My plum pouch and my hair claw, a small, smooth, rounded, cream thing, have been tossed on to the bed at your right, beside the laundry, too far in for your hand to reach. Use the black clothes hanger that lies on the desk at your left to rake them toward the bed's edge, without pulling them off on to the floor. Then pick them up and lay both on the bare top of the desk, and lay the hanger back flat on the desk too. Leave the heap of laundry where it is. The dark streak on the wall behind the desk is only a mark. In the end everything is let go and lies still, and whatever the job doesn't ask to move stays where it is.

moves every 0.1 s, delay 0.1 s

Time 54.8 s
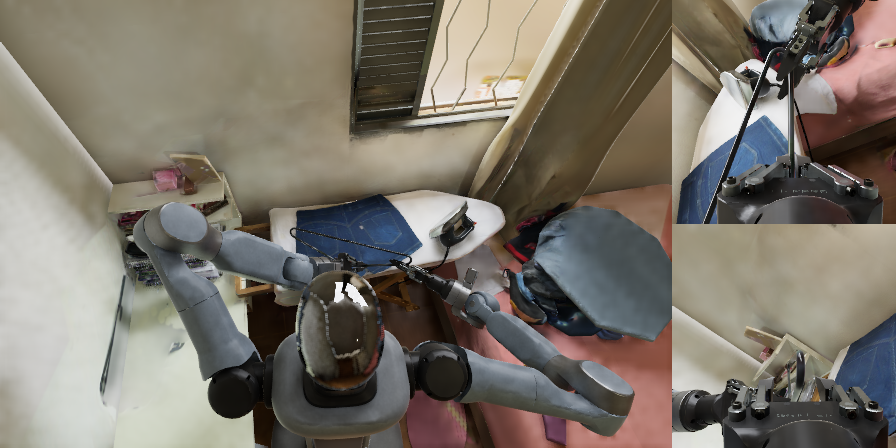C557 R541761384416502554531583546051e634714272 L523770384570561537503548413007e409657348

R500500500500500500513
hold
hold
hold
hold
R505497497500500500534
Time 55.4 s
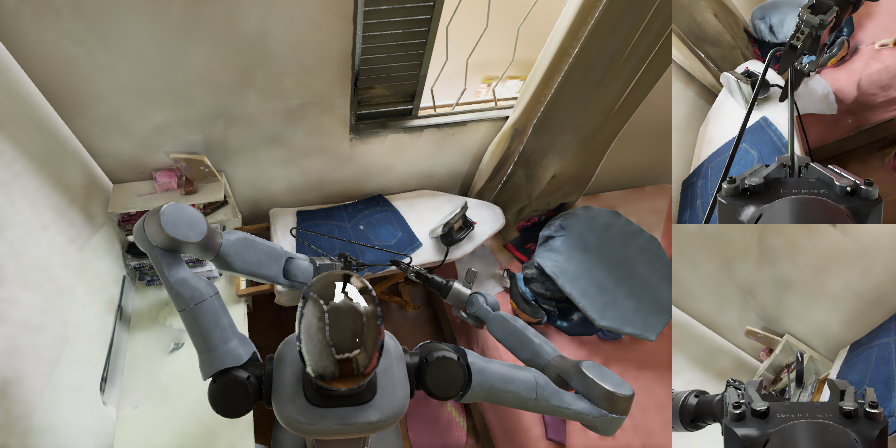C557 R541761384416502554531583546070e634714272 L523770384570561536503549413007e409657348

R510495494500500500534
R509496495500500500524
R508495495500500500507
R510494494
R511493493
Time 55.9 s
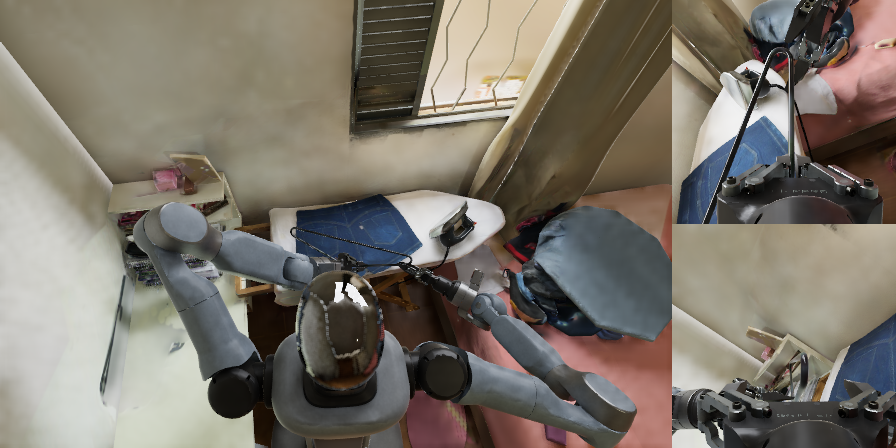C557 R545759382416502554531583546103e632715265 L523770384570561536503549413007e409657348

R511493493
R507495495
R510489493 L494490497
R515481490 L487481495
R517476491 L477468493
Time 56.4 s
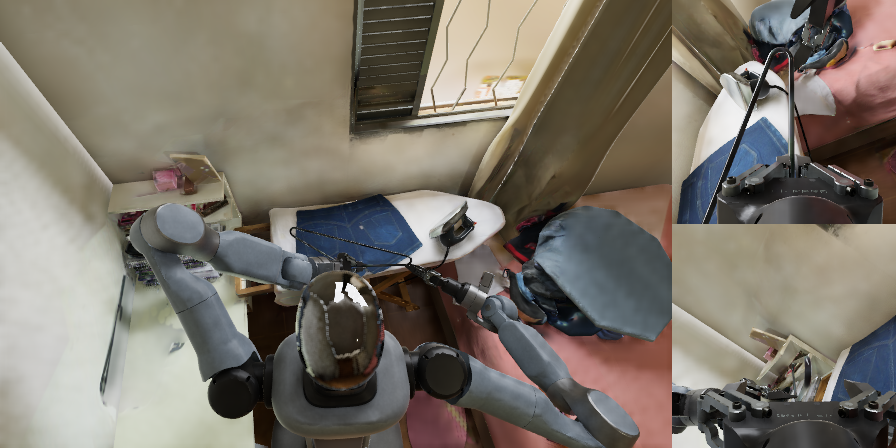C557 R551754378416502554531583546103e629716257 L522767383571561536503548412007e406656344

R515474491 L471461490
R513472491 L469457490
R513472492e495485485 L468457489
R507484495e499485494 L481475495
R501497498 L494492500
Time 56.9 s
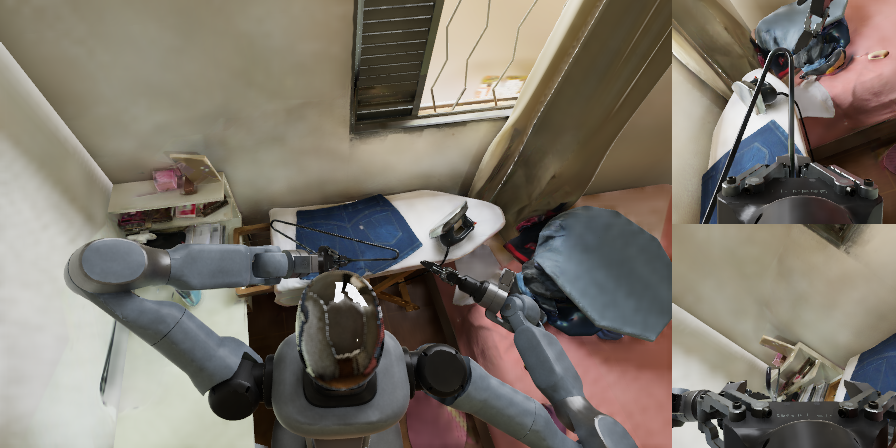C557 R558741374416501554531583546103e625714247 L508748378571561536503548413007e390647321

L498502500
L498501500
L498501500
L498501501
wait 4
Le498502500
L498499503499499498494e493507500
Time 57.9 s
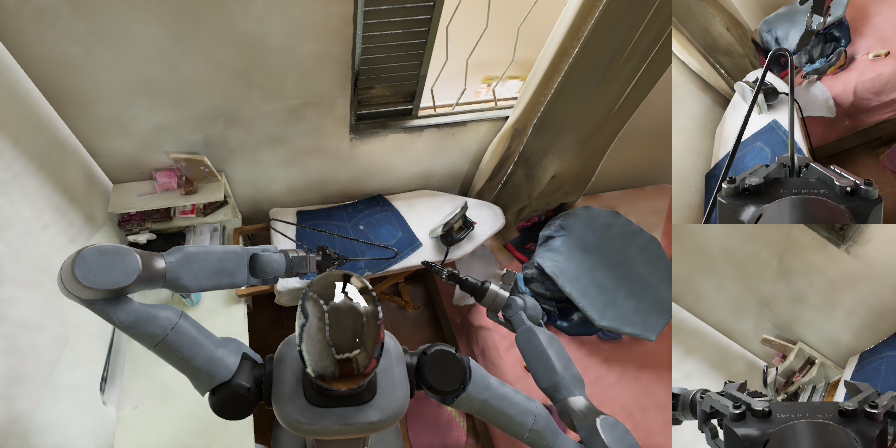C557 R558741374416502554531583546103e625713247 L507747378570561536503548413007e388648318

L497497505498498496494e485515500
L494497509497496494494e478524499
L490497512496494492494e472532497
L485499515496493491494e468540493
L479501518495491490494e466546488
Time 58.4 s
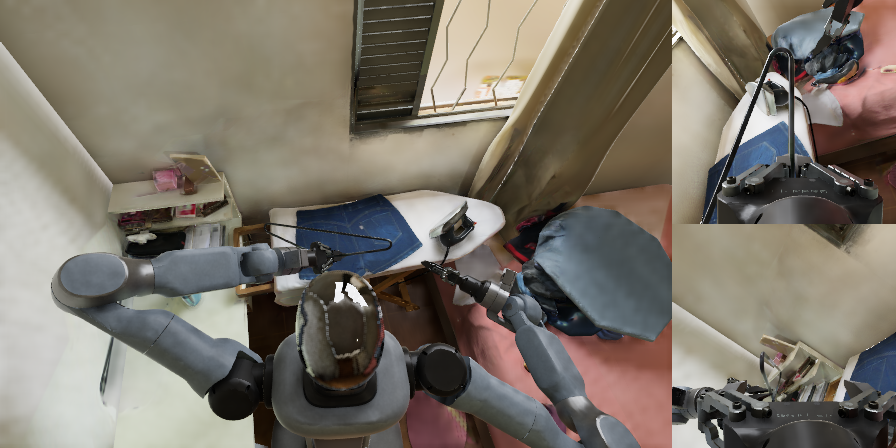C557 R558741374416502554531583546103e625713247 L504746382574556538514543411007e378659316

L472505521494488489494e465552482
L463510523493486489494e467556474
L454517522492485490494e470557465
L444524521491482491494e475558455
L435532516490480492494e481556446
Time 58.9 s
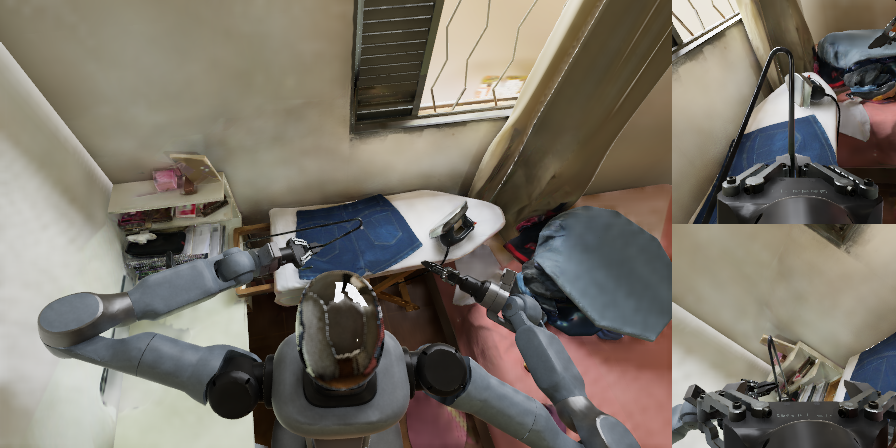C557 R558741374416502554531583546103e625713247 L482753394572547551545525414007e362688299

L427541509490479493494e488551438
L419549500489477494494e496544431
L412556488487476496494e505537425
L409561475485476498494e513527423
L409561463485476499494e521518423
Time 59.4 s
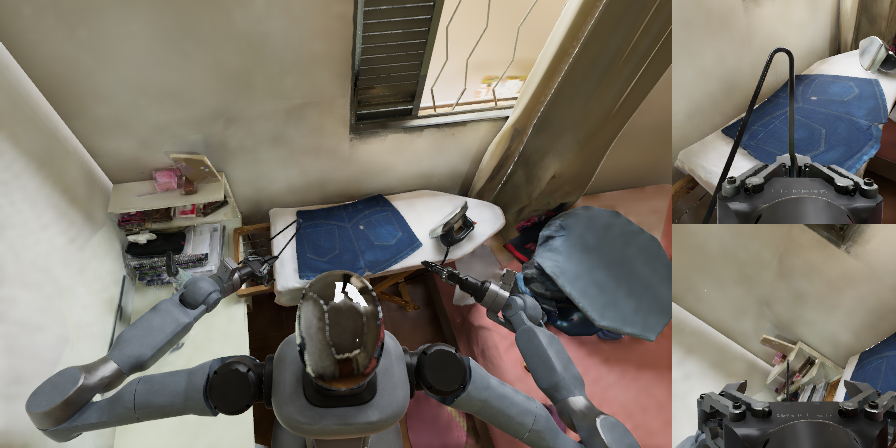C557 R558741374416502554531583546103e625713247 L444775393554553565575506434007e359709269

L408561449485476501494e528508424
L411559436484476502494e534499428
L417553426484477503494e538491434
L424545419484479503494e540484442
L432537415485480504494e541480450
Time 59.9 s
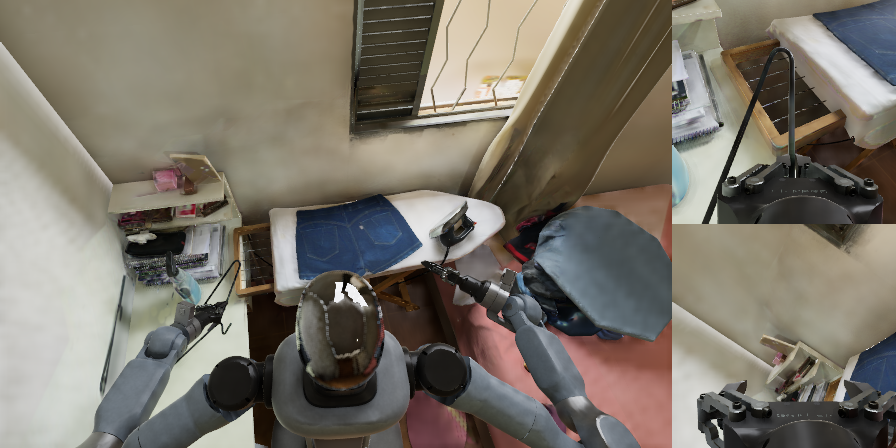C557 R558741374416502554531583546103e625713247 L399804362524572565595494471007e375711232

L441529416486482505494e540478458
L451522420487484504494e537478466
L460514430488487503494e532480474
L469509441490490503494e527483481
L478504457494492503494e520486487
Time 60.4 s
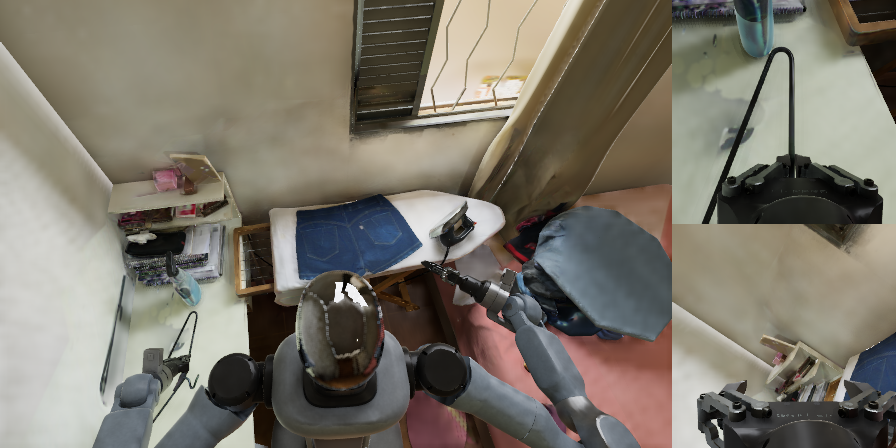C557 R558741374416502554531583546103e625713247 L373816323502587550600497500007e393701213

L488502474496495502494e512491493
L495500490e505497497
L498499498
hold
hold
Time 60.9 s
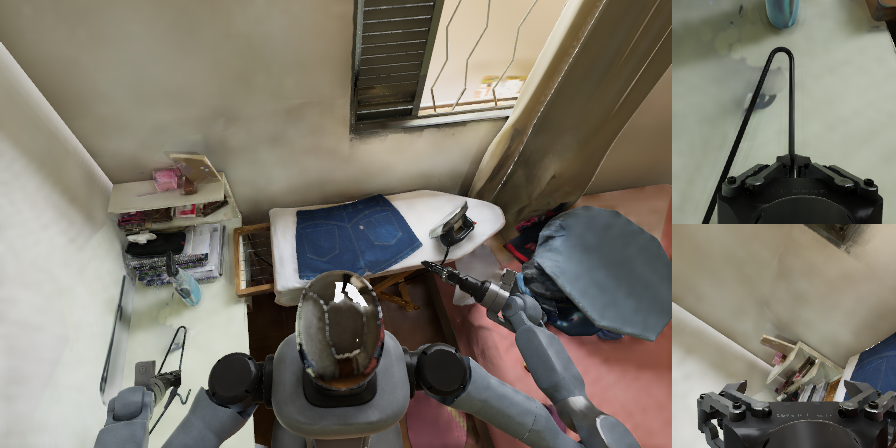C557 R558741374416502554531583546103e625713247 L368817314497589546600500506007e398698210

hold
L500505500
L500511500
L500514500
L499514501
L499514502
L499510502
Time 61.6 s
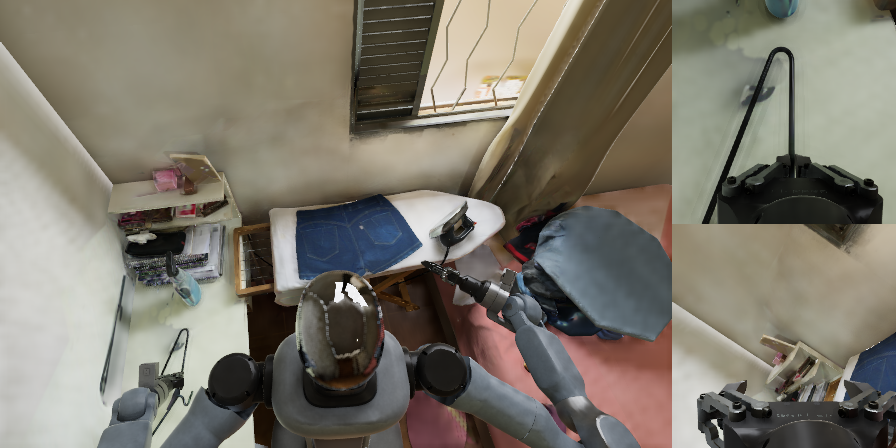C557 R558741374416502554531583546103e625713247 L369823313498589545600500506007e396701211

L499510501
L498512501
L498514501
L498510502
L499504502501500500524e494498504
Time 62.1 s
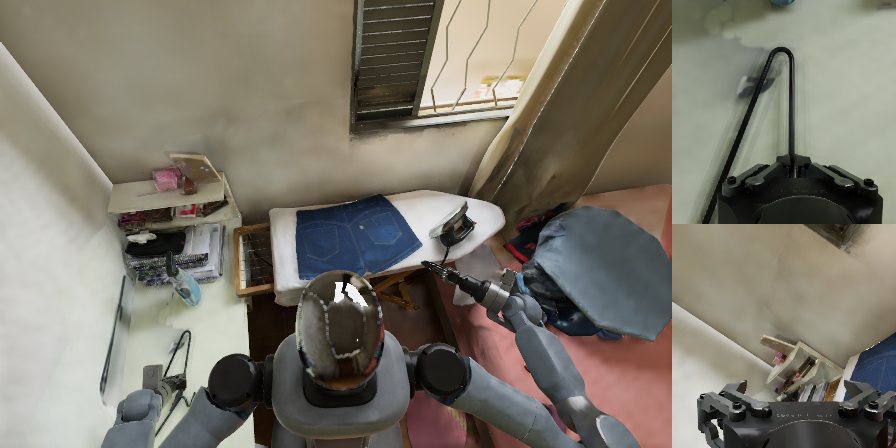C557 R558741374416502554531583546103e625713247 L369829313498589545600500506007e394704212

L499500502501500500524e496496503
L499500500500500500520
L499500500500500500506
hold
hold
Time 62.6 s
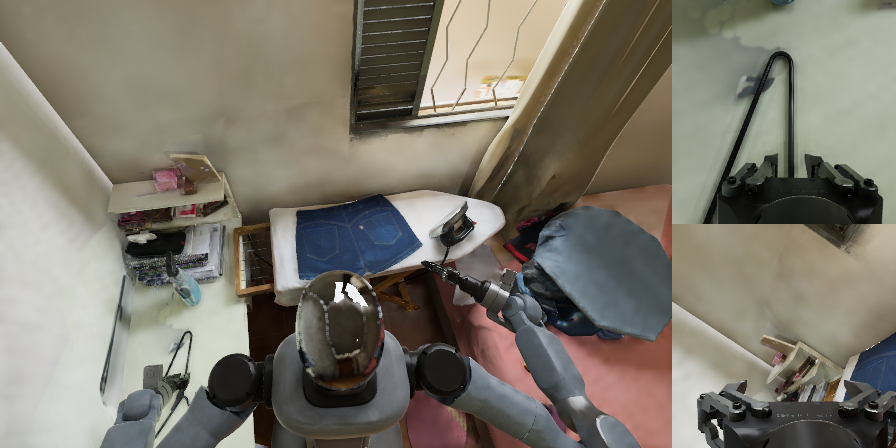C557 R558741374416502554531583546103e625713247 L368830313498589545600500506029e393703213

hold
L501489499
L503478498
L514468502500504500500
L523462507500508500500
L531463513500511500540
L535468516500513500540e507490497
